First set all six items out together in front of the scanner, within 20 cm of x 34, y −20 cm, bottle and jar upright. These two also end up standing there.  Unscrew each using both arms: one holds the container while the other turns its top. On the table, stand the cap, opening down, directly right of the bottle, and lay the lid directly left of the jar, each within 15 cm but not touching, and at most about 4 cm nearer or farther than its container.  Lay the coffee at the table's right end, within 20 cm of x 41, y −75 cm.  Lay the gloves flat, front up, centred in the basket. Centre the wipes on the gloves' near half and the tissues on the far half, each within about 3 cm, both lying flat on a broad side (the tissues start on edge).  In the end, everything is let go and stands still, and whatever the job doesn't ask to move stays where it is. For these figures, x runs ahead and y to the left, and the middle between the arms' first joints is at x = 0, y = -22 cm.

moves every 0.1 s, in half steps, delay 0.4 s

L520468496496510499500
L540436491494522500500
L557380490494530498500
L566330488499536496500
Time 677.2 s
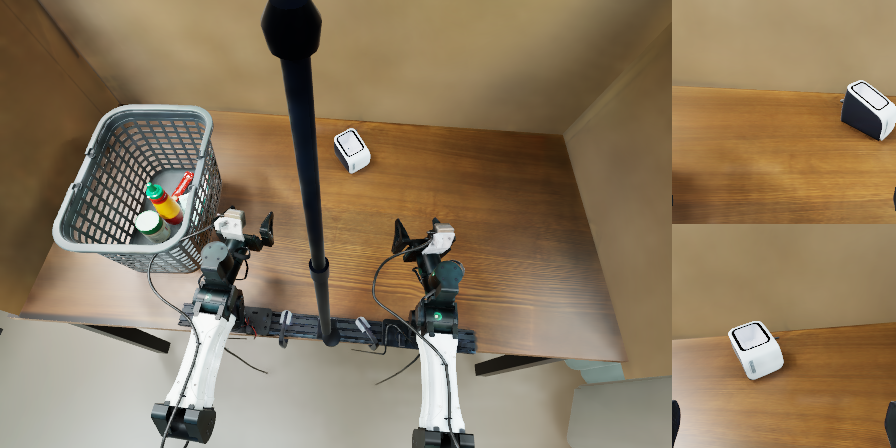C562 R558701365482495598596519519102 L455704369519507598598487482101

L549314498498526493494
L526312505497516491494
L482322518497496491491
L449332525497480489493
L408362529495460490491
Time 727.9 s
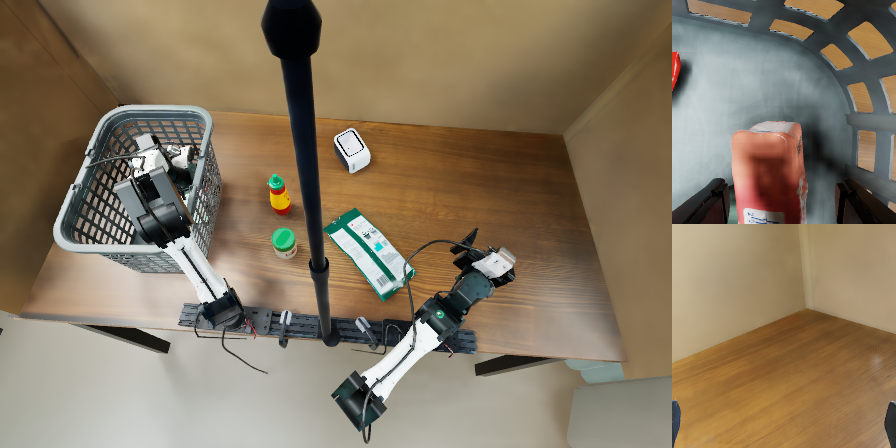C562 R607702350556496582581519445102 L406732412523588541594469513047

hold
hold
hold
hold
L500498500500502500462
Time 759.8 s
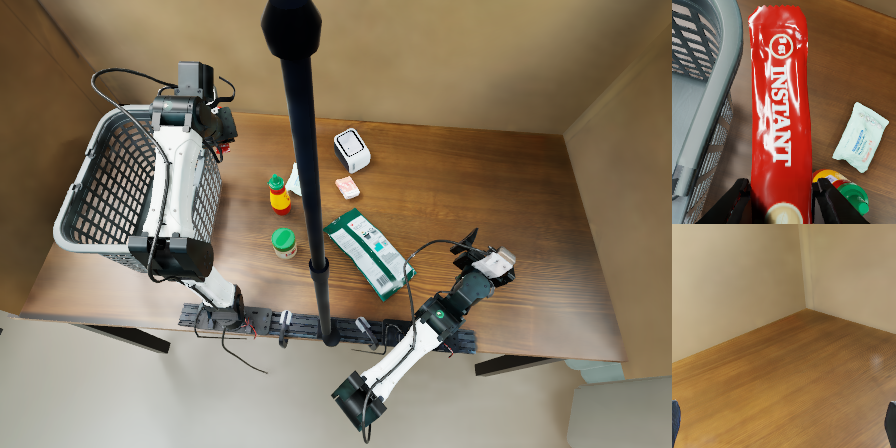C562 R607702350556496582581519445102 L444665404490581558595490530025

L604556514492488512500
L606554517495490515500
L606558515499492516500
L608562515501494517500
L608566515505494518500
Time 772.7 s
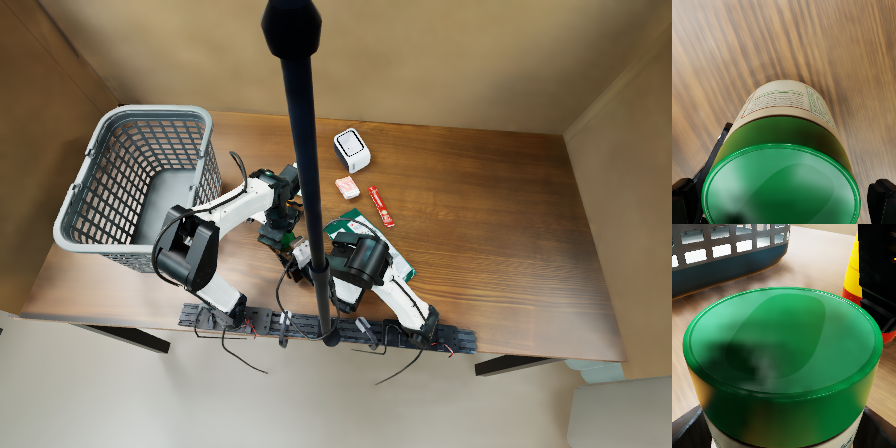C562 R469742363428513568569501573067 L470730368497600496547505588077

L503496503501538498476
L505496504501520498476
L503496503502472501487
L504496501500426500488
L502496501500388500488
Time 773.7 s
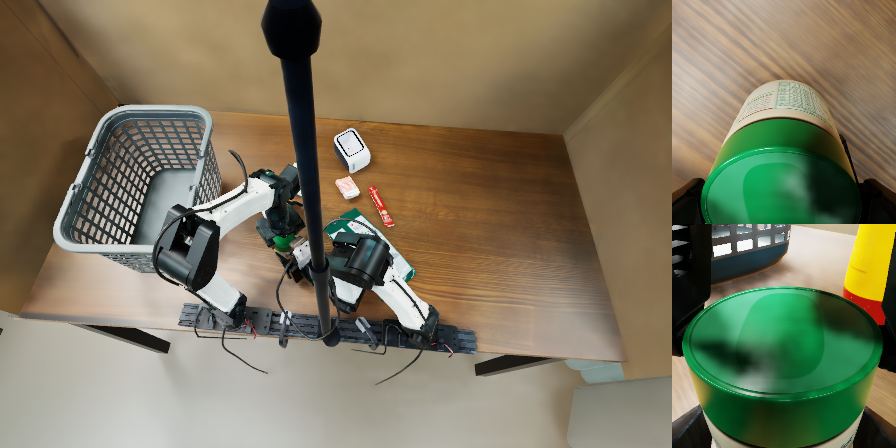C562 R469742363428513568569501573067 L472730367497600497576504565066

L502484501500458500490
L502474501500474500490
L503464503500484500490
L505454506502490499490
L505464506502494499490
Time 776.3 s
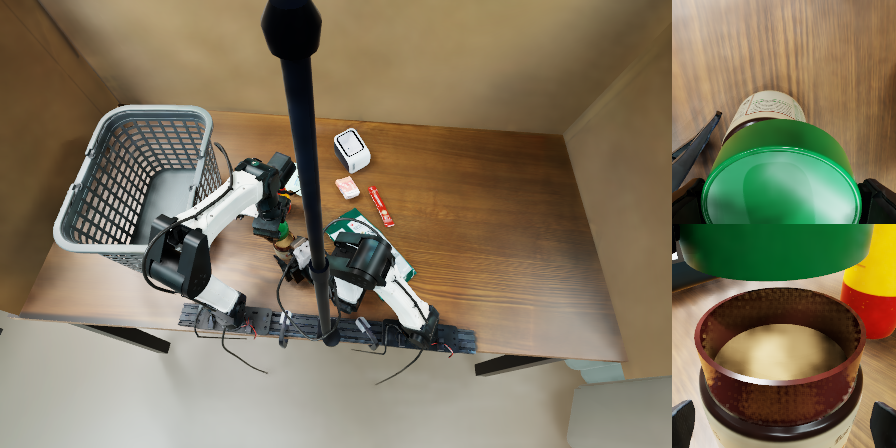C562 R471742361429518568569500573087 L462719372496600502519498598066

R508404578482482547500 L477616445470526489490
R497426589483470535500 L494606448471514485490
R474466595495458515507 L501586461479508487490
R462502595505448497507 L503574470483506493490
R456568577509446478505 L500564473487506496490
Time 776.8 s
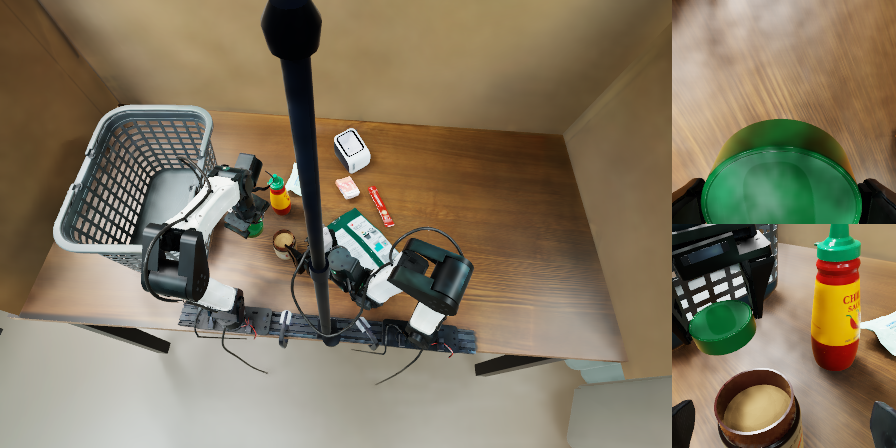C562 R481719362428513568569513571087 L446728375492599507546497589066

R459598561515448469500 L498556472488506499490
R462598537519452470500 L497544474487506500490
R469592528521458473500 L495534474487504500490
R480558511516470482500 L497530476489504501490
R488534499509480490500 L496528478489504501490
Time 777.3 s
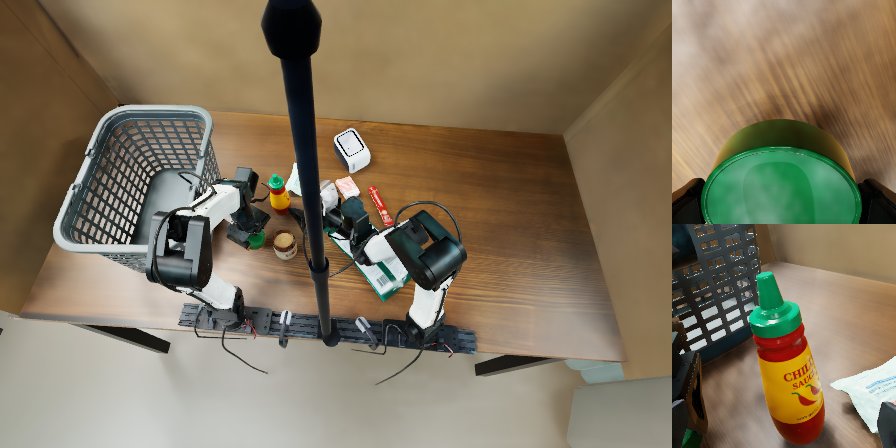C562 R480717388418510556557517580095 L447740373498600502548499588066

R494516492504486495500 L497528476489504501490
R495514494501490496500 L495528476489504501490
R497516497499494498500 L496522480491502502490
R498516499 L497512491
R500516500 L499506498
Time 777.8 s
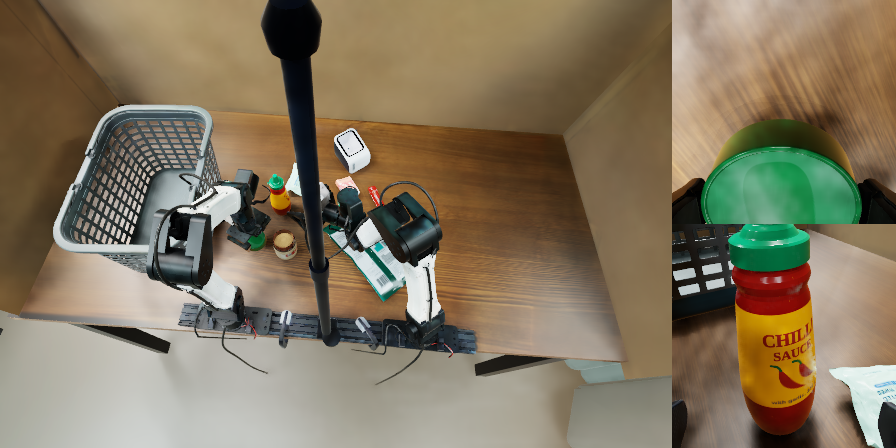C562 R476729393411517543544503590095 L447742372498600501549500587066

R501512498
R500504500
hold
hold
hold
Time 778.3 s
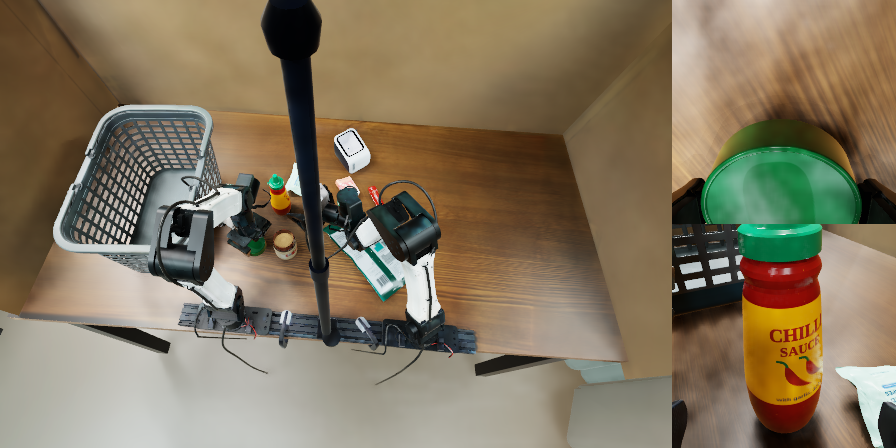C562 R475730392410517540541502591095 L446745370498600497550504587066

L500500500500500500527
L501498498500500500527
L500498500500500500517
hold
hold
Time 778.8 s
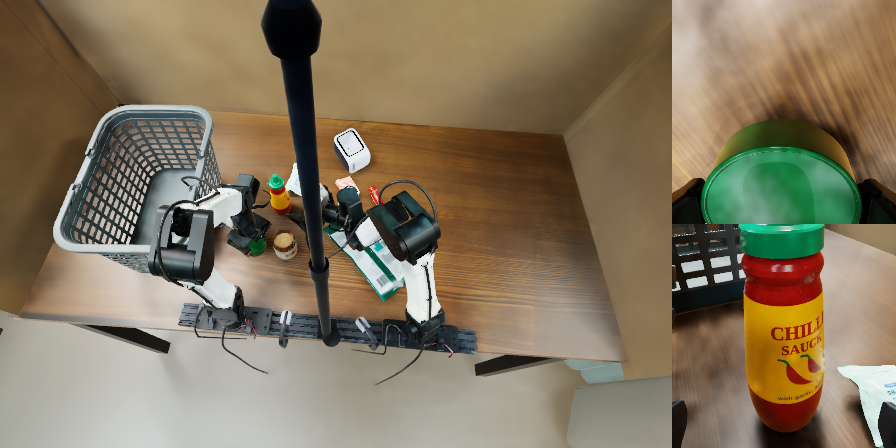C562 R475730392410518540541502591095 L446745370498600496550504587070

hold
L500482500
L500468500
L501440504504510499500
L504414520513520498500
L510392536521546498500
L513386539521566498500
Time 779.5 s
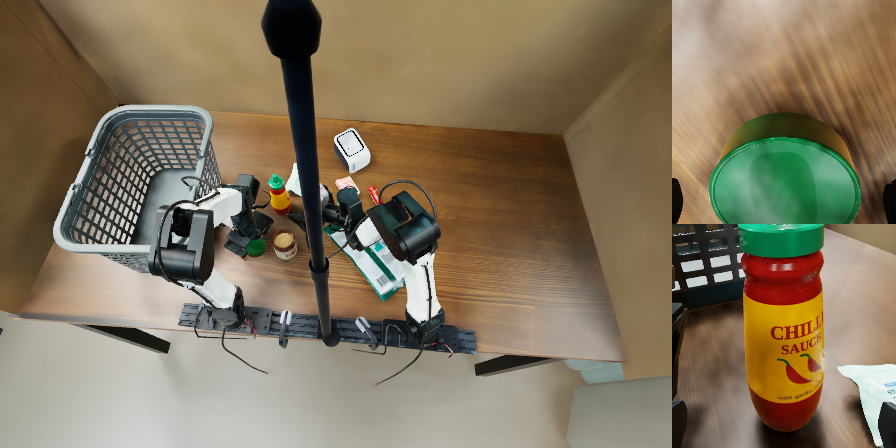C562 R475730392410518540541502591095 L446745368497600494550506587091

L519390543521582498492
L527394543521592498492
L531398549521596500488
L535400552521598500492
L537404559523598500489
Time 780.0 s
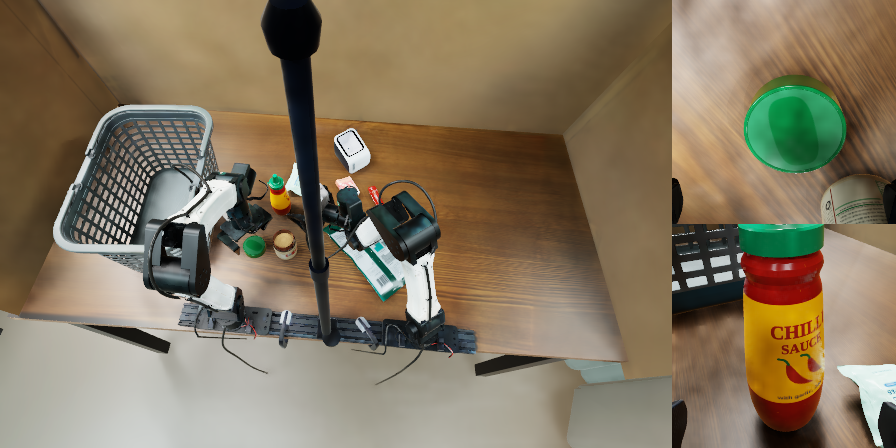C562 R475730392410518540541502591095 L447730368497600495566506575090

L538412561520598504492
L540422570519598506490
L542426577519598508493
L545432588521596508495
L547436595522596511500
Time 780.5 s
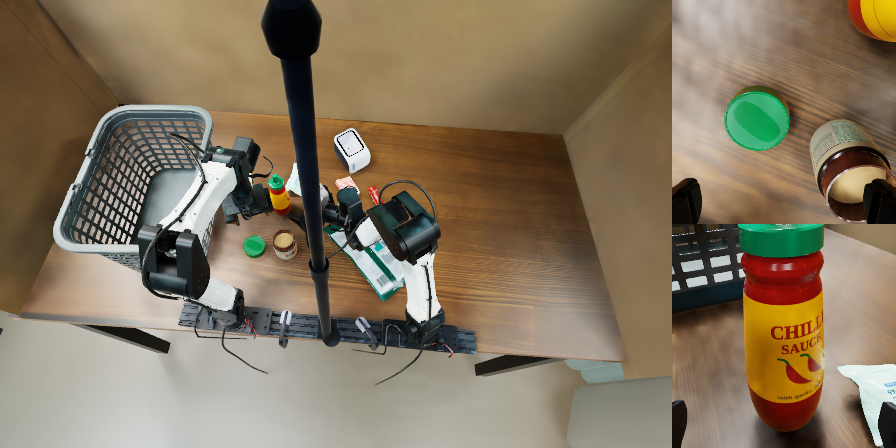C562 R475730392410518540541502591095 L455712375499600507596499528072

L546446593522588511500
L545454588520582510500
L532468555514558508500
L521478527509536505500
L516482509506520502500
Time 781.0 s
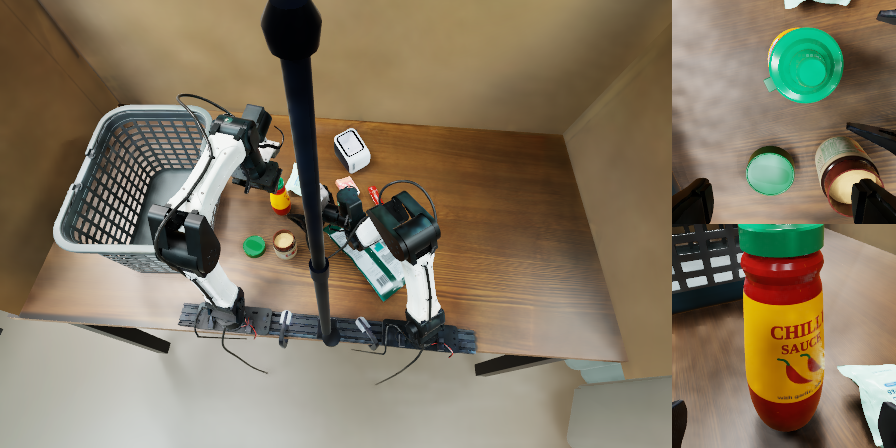C562 R475730392410518540541502591095 L464699390502598518594504467062

L514480508506512500500
L515482506506508500500
L515484506504506499500
L511488505
L505494504
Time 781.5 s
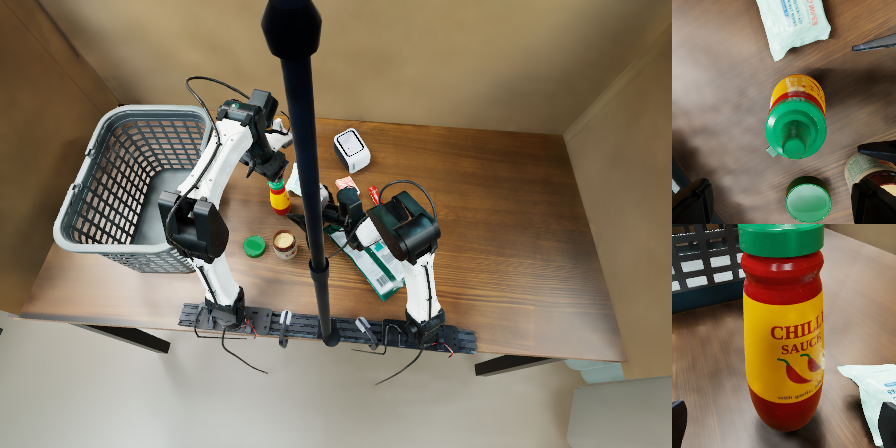C562 R475730392410518540541502591095 L466697395504598521584508447062

hold
hold
hold
hold
hold
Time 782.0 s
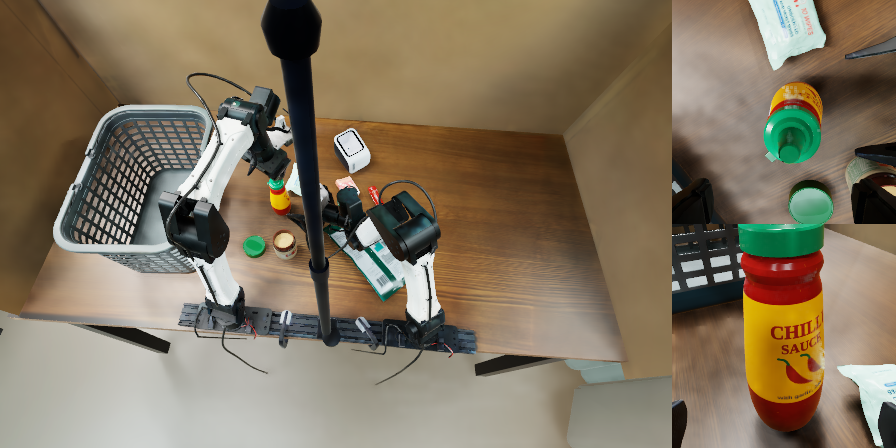C562 R475730392410518540541502591095 L468696396505597523583509445062

R473512513507500512500 L501522502484500504500
R445524525512500522500 L503546505468500509500
R432538526506498521493 L505566510464500510500
R428536516497498516493 L505570510468500509500
R438510513500498515492 L503552505482498505500
R448496514500500513500 L501538502493498502500
R467498505498500508500 L500528500
R482500497 L499532496
R488500490 L497526489
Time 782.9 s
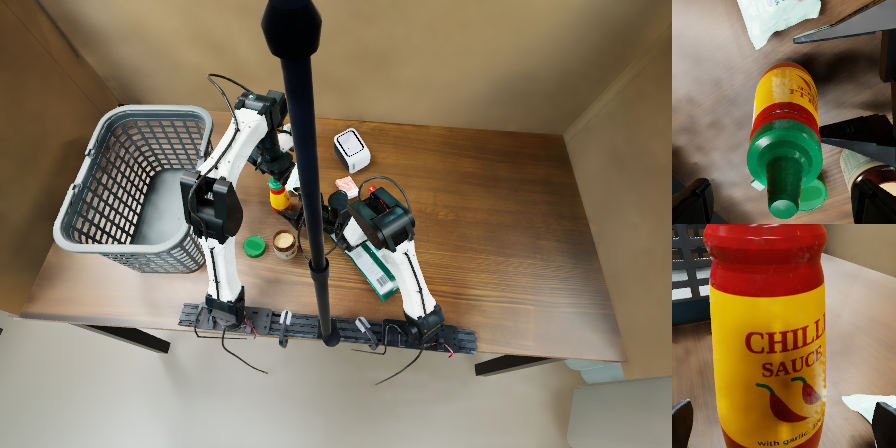C562 R464735399408503540540500592087 L469707398498600501582502443062

R490500491 L497518489
R490500491 L497512491
R490500491 L497512491
R490500491 L497512491
R493500494 L497512491
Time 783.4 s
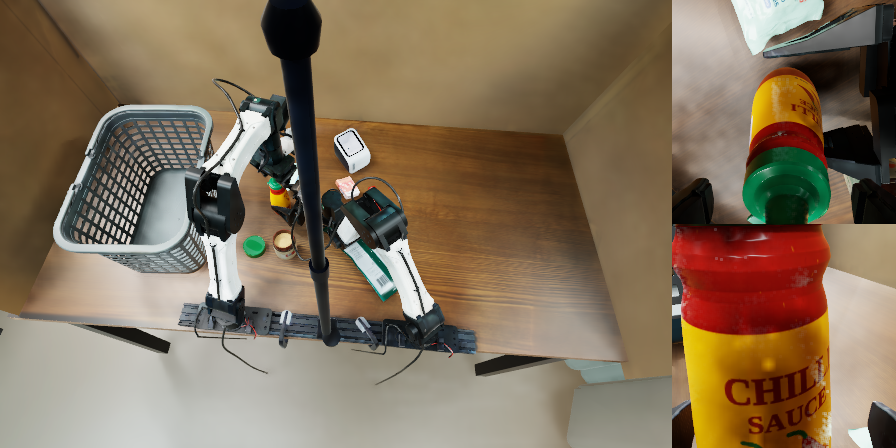C562 R462735401409501541541501591085 L469710398498600501582502443062

L498506491
L499500496
L499496498
L500494500
L500494500
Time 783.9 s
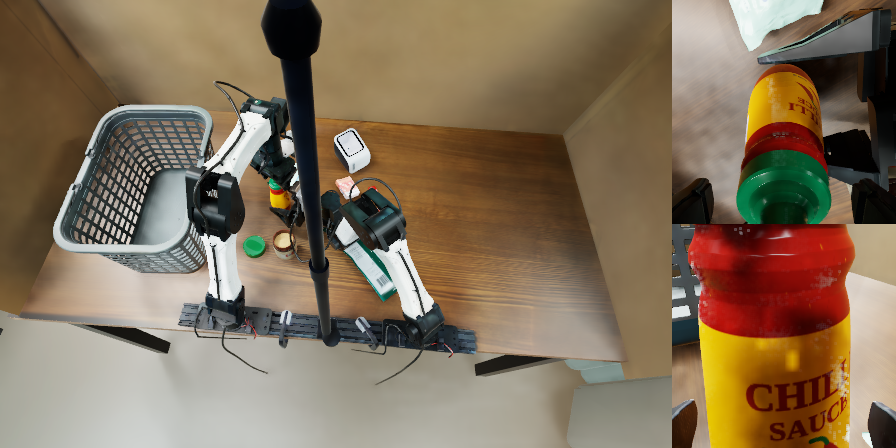C562 R460735400408501540540502592085 L469712398498600500582501443062

L500494500
L500494500
L500494500
L500494500
L500494500
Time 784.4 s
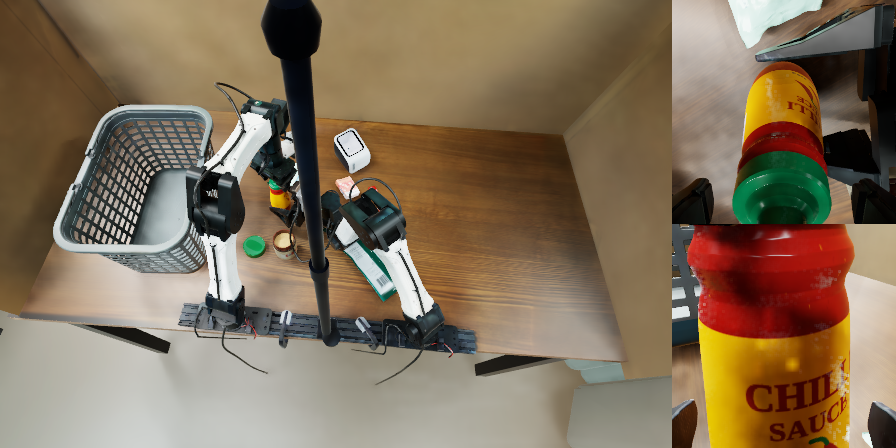C562 R460735400408501540540502591085 L469713397498600499582501443062

L500496500
hold
hold
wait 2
R500500500501500498460
R500500500501500498460 L500500500500502500500
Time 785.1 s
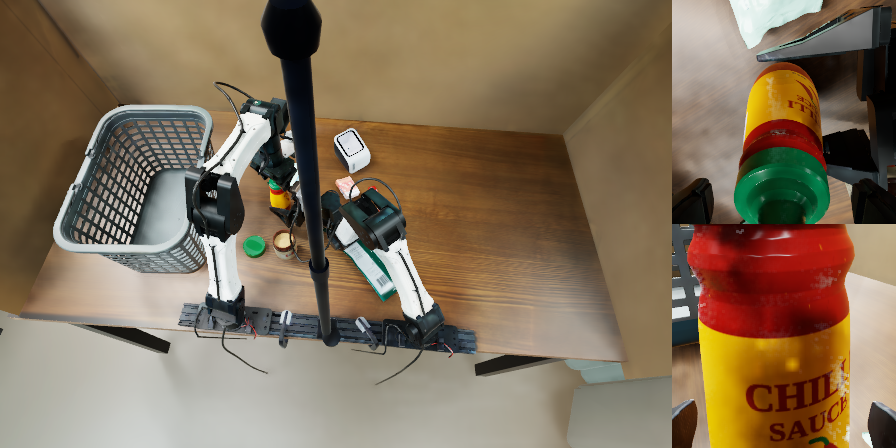C562 R460735400408501540540502591085 L469712397498600500582502443062

R500500500500500500477 L500500500500502500466
R500500500502500501489 L500500500500500500466
R500500500502500501490 L500500500500458500484
R500500500500500500490 L498500499500418500488
L498500499500382500488
L498500501500362500488
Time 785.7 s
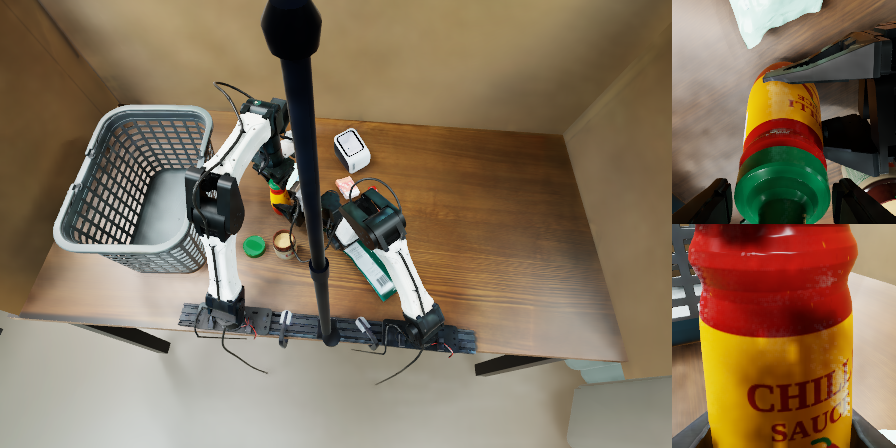C562 R460735400409501540540502591052 L469712397498600500582501443042

L498500501500352500490
L498500501498350499490
L498500501498348499490
L498500501499348498490
L498500501499348498490
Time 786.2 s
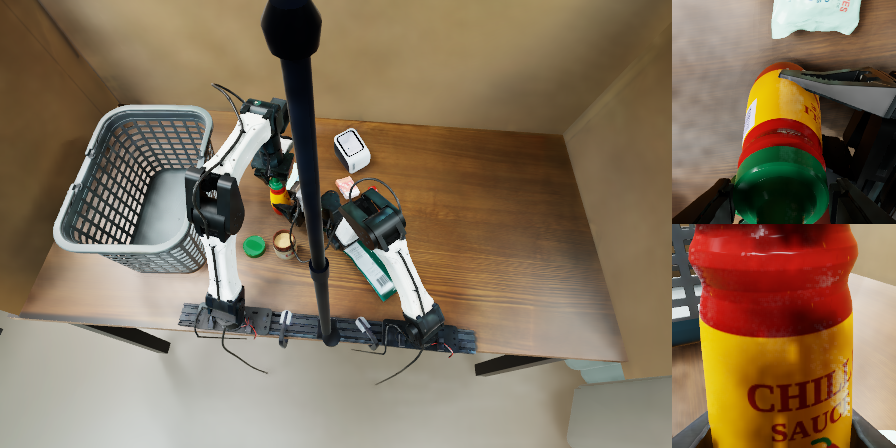C562 R460735400408501540540502591052 L469712400497600499600503492042

L498500499499348498490
L498500499499348498490
L496502499499346498490
L496498499499388498490
L497498497496428499490
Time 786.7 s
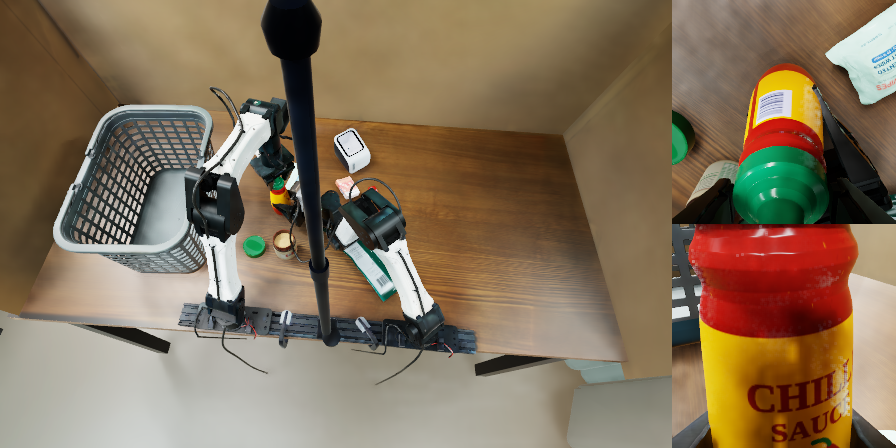C562 R460735400409501540540502591052 L466712403496600498569504573041

L497490497496462499490
L496480499496478499490
L496472501497488497490
L497470503499492498490
L499480510
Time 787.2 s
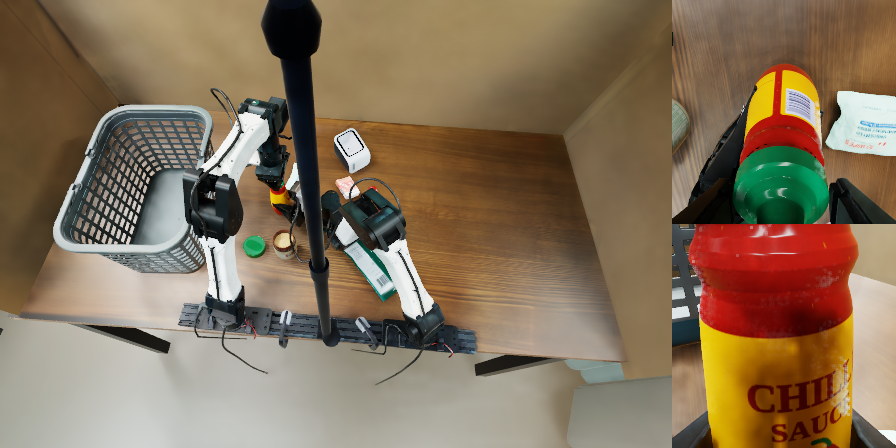C562 R460735400409501540540502591052 L462711403498600497506503600041

L499490510
L498498508
L496500507
L496500507
L496500507
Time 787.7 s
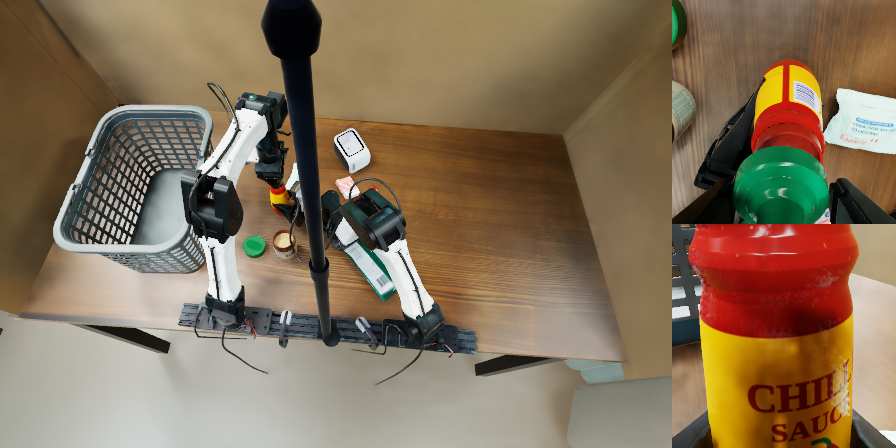C562 R460735400408501540540502592052 L462706402498600497500503600041

L498502506
L499508504
L497510503
L497510503
L498508501
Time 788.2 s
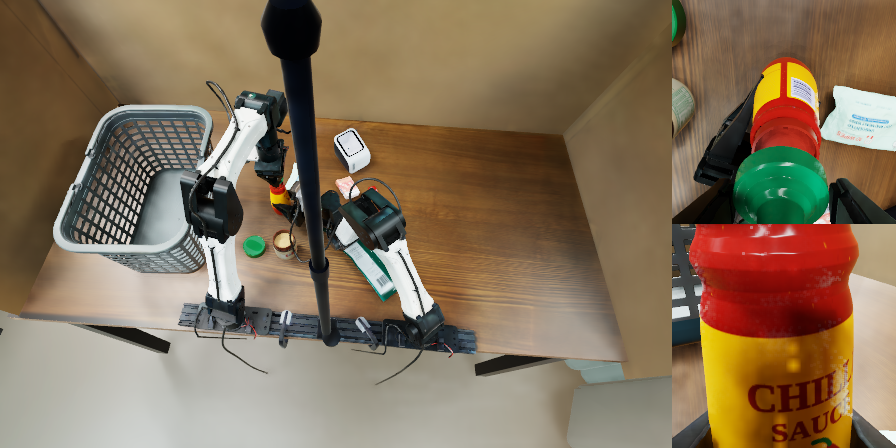C562 R460735400408501540540502592052 L462705403499600498500502600041

hold
hold
hold
R502500499500500500537
R502500499500500500537
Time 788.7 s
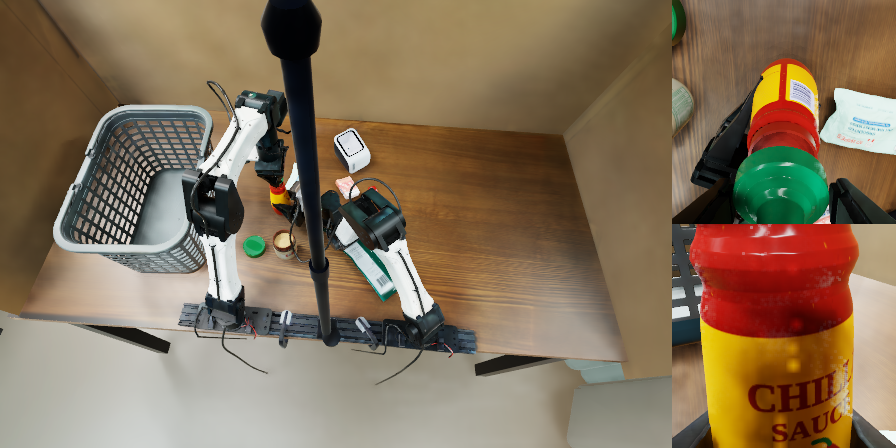C562 R460735400408501540540502592052 L462706403499600496499503600041

R529482486498500491521
R556464473494500484500
R589432460492502477500
R610394466499502477500
R621418498490514472500
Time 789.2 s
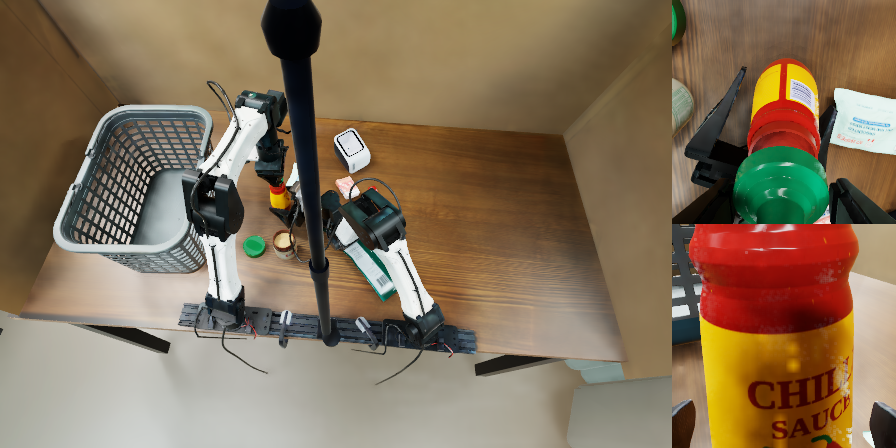C562 R461736399408503540540503591087 L462706403499600496499503600041

R621456527479526467500
R625494541468534461490 L527496500504520501490
R628496554469540457490 L556490500510540501490
R627474563475542457486 L589490501516564501490
R629460565479540458491 L613492504523582500490
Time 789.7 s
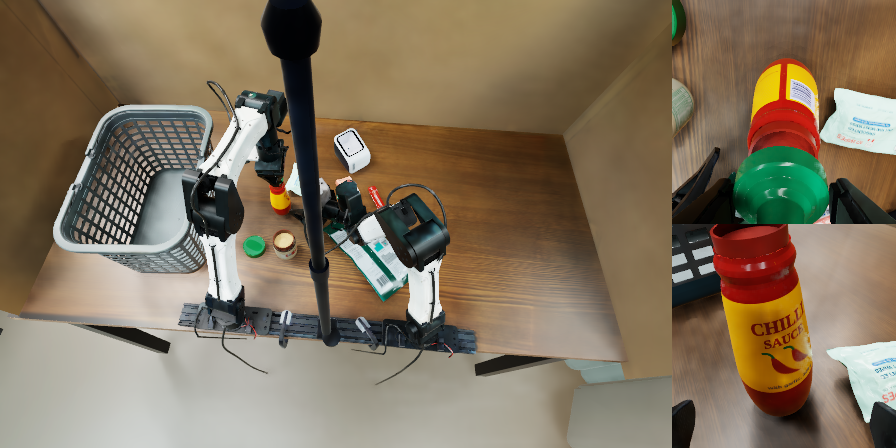C562 R480730393415531542548512587087 L462706403499600496499503600041

R635462559478538456488 L613514504519592506490
R640470554474538453492 L604536501516596511490
R641474546473534450490 L577586500506588514490
R641490539469530451493 L554630495496578520490
R626504531471524456500 L513654483484556520490
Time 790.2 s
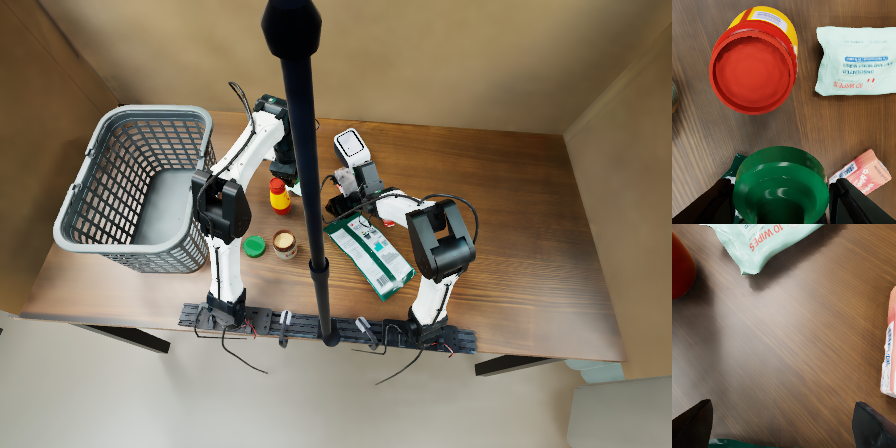C562 R509737397446574540575521563067 L478705404501600504527495596041

R611506527476518462500 L490654476478540518490
R570502523488510476500 L478624475480522513490
R537502521498502487500 L478600477484512506490
R516502515502498494500 L482576482489506503490
R509504513 L487562488491504502490
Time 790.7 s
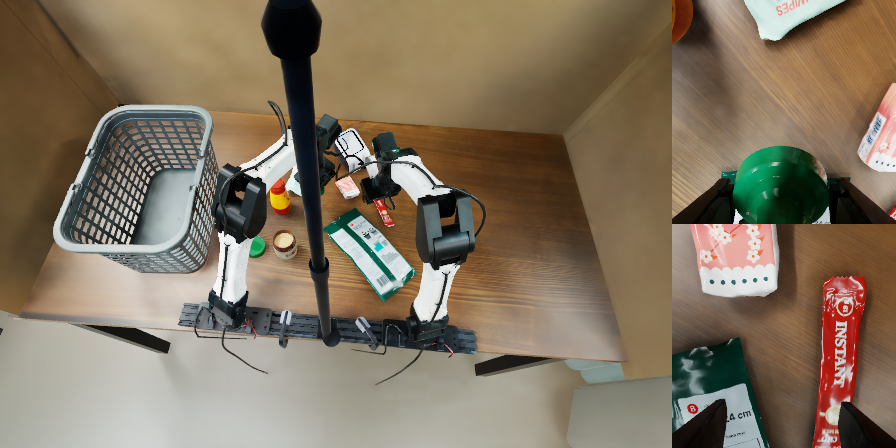C562 R536734399481595523591509540056 L494725404500600506567495574041

R507504511 L493552489493506502490
R507504511 L495544488495506503490
R508504509 L495532488496506501490
R507502506 L495522490498506501490
R503500503 L497514491498506501490
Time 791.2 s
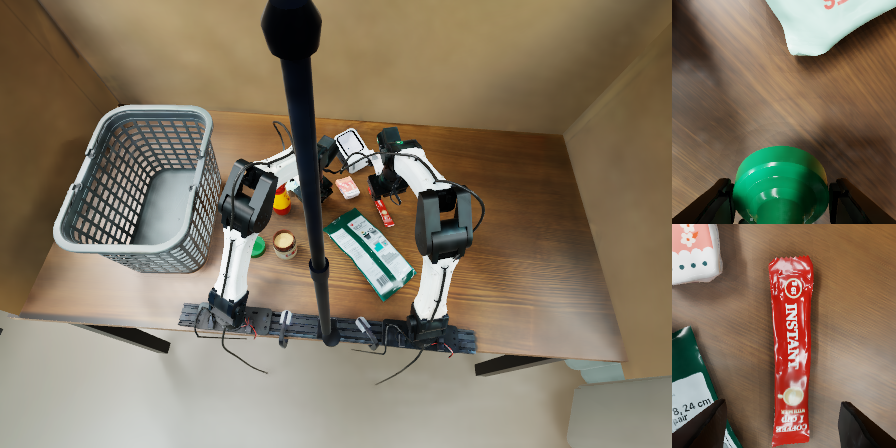C562 R542733401489597521593503537056 L492743402497600499570503571041

L495512490497504503490
L496510493497504503490
L497512491497504503490
L497510491498504501490
L498508493
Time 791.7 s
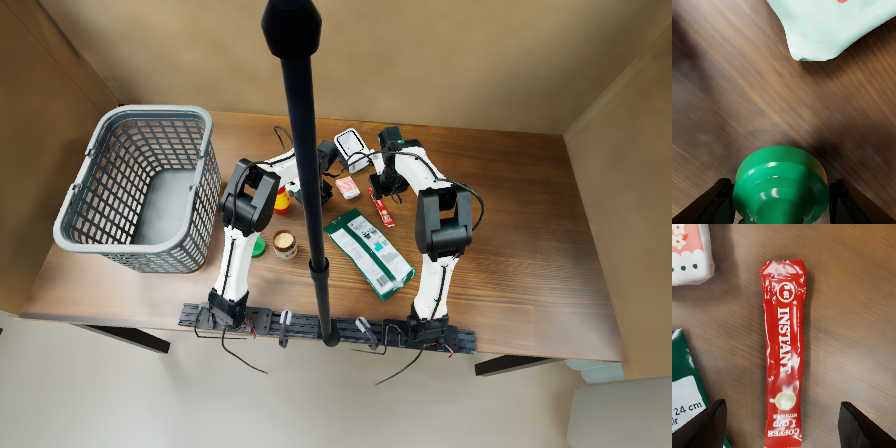C562 R543734402489597520593503538056 L492746402498600499571503571041

L501504498
hold
hold
L502500501500500500519
L500498500500500500519
L500498500500500500513
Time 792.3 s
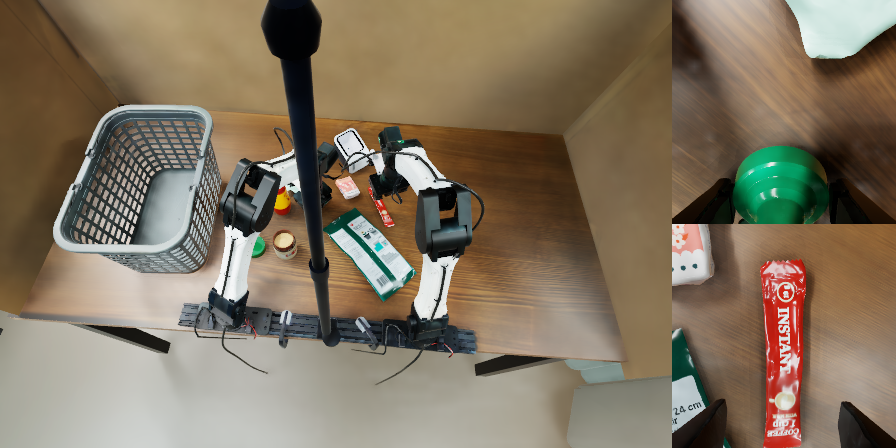C562 R543734402489597520593503538056 L491747400497600497572504570041

hold
hold
hold
R501534498494502498500
R504566493490504499500
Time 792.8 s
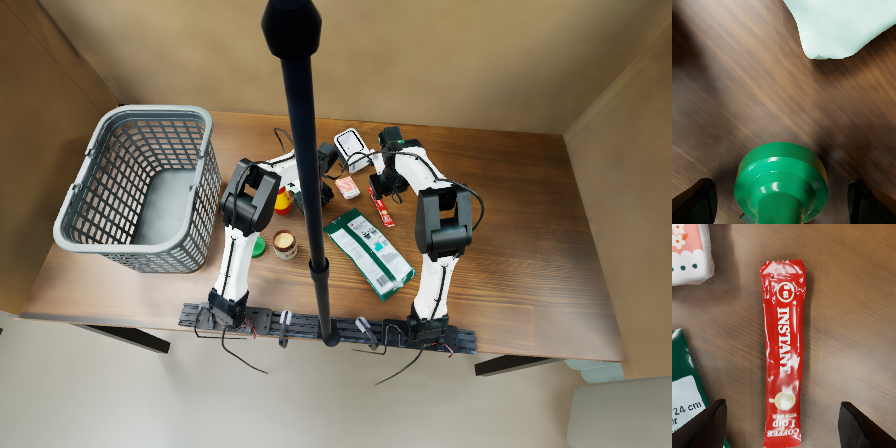C562 R543734402489597520593503538056 L492747400497600497572504570059

R505588489484504497500
R506594479478502496500
R505582476480502496500
R504566478484502497500
R504542480488502497500
R504528480490502497500
R503520482492502498500
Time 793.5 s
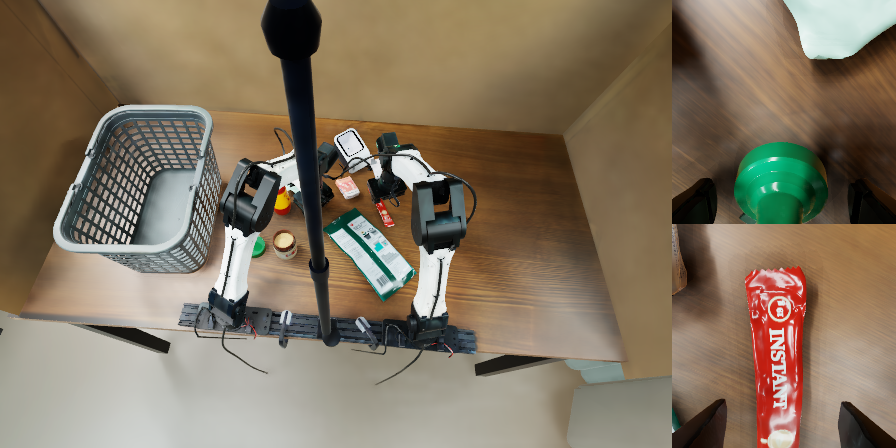C562 R543745404490598516593504537056 L492747400497600497572504570059

R503516482494502498500
R503516482494502498500
R503516482494502498500
R503514482494502498500
R501510488
